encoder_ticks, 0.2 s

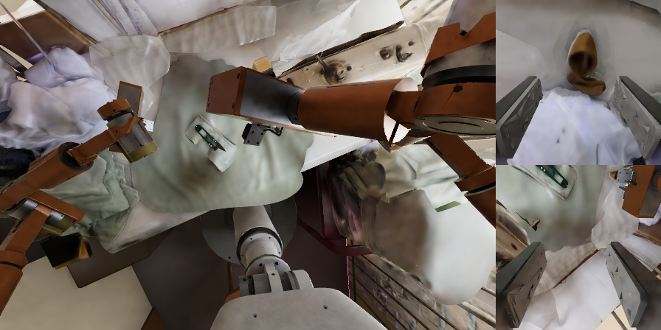R joints 160 -105 -110 -95 38 121 -96, 363 58 329, 25 42 -87, 14 88 46, 35. L joints 57 82 -45 -103 -24 124 40, 393 355 70, 9 34 -94, -97 24 -1, 44. Camera 276 73 680, -4 -7 -100, -6 -100 8
3872,854,802,962,2480,3420,953,35,2692,2977,1537,872,1776,3455,2504,44

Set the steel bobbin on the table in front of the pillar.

3869,874,809,970,2498,3432,985,34,2692,2977,1537,872,1776,3455,2504,44
